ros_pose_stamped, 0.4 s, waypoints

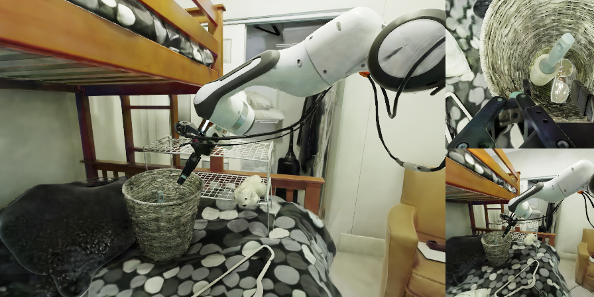R 735 285 298, 23 48 -85, 87 -50 -5, 50. Camera 66 525 547, 84 -50 -20, -51 -86 1
pose: {position: {x: 0.7354, y: 0.2853, z: 0.2985}, orientation: {x: -0.835, y: -0.475, z: -0.228, w: 0.158}}
gripper: {position: 0.0502}

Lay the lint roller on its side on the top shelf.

pose: {position: {x: 0.7768, y: 0.3068, z: 0.2795}, orientation: {x: -0.898, y: -0.378, z: -0.197, w: 0.112}}
gripper: {position: 0.0505}
